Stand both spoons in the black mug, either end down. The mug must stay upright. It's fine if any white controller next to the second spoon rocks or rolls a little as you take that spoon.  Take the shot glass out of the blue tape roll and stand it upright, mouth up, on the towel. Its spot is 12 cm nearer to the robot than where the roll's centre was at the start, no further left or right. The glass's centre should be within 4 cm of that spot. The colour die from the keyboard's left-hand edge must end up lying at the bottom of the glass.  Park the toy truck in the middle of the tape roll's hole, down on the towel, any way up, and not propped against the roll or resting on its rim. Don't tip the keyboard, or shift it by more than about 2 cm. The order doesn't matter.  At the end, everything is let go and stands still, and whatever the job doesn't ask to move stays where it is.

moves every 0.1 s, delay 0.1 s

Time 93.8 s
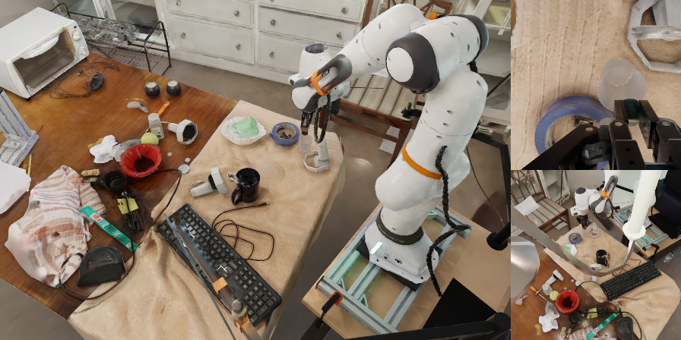C551 R546756499501600499475500403017e593616422

R505497501
R505497501
R504497501
R502497500
R501497499
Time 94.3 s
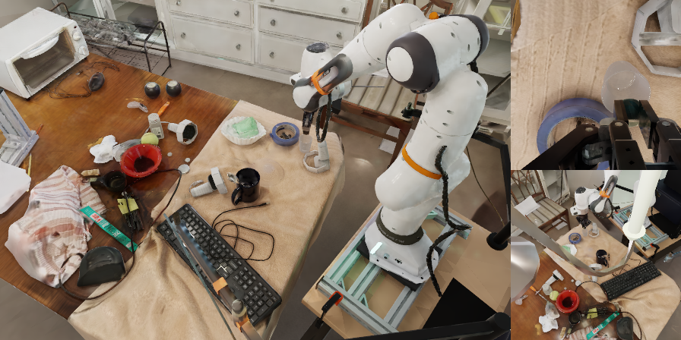C551 R547756500501600500477500403017e593616422

R500497498
R500497498
R500498497
R500499497
R499500498
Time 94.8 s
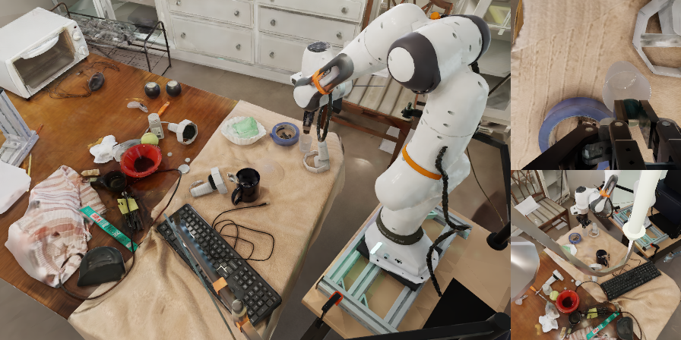C551 R548755500501600500477500403017e594615422

hold
hold
hold
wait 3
R499508499
R499514499
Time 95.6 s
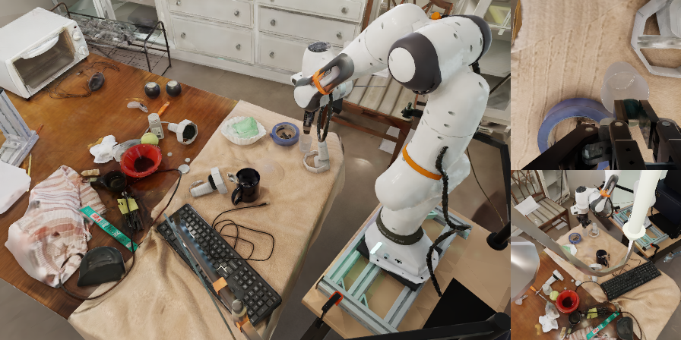C551 R548755499501600500477500403017e594615422

R499515499
R498518500
R498519501
R497517502
R497516502
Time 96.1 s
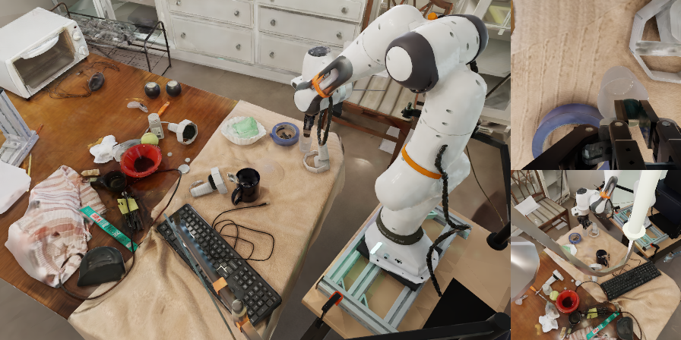C551 R548759498500600499477500403017e593616424

R497515502
R498514502
R498514502
R498514502
R498513502
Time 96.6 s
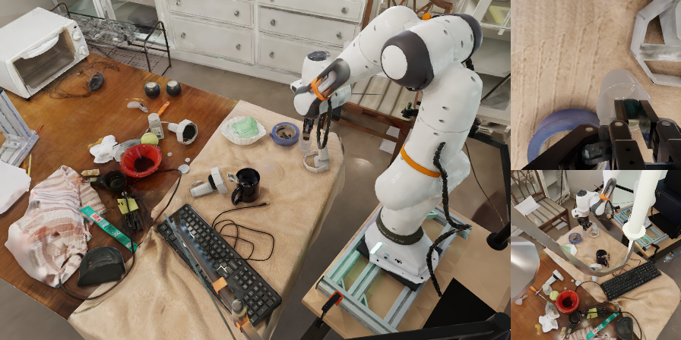C551 R548763498500600499477499403017e592617426

R498510503
R498508503
R498506503
R498505503
R498505503501500500514
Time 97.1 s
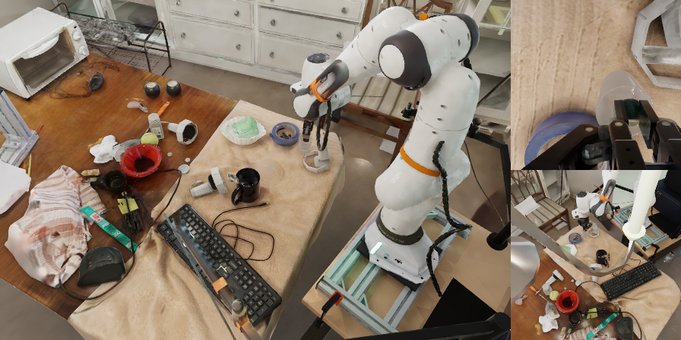C551 R548764498500600499477499403017e591618427

R498505503501500500508
R499505502500500500508
R499504502
R500504501
R500503501
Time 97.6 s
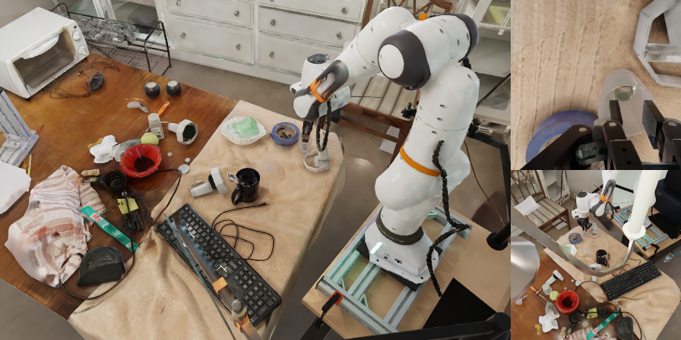C551 R547764499500600500477500403024e591618427

R500503501
R500503501
R500503501
R500503501
R500503501
R500503501
R500503501
R500503501
R500503501
R500503501
R500503501
R500503501
R500496501
R500489501
R497481502500500499505
R495473503500500499505
R489461504500500499521
R485452505499501499517
R479442506499501499535
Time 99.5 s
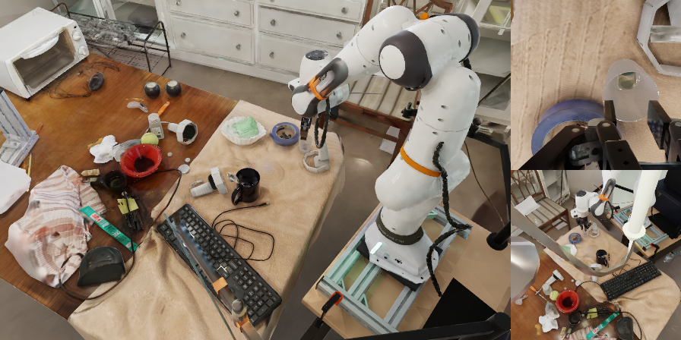C551 R544758501500600501478501402046e592617425

R475436507499502499526
R475439505499502499532
R477444504499502499523
R483455501498502499521
R488464499498502499512
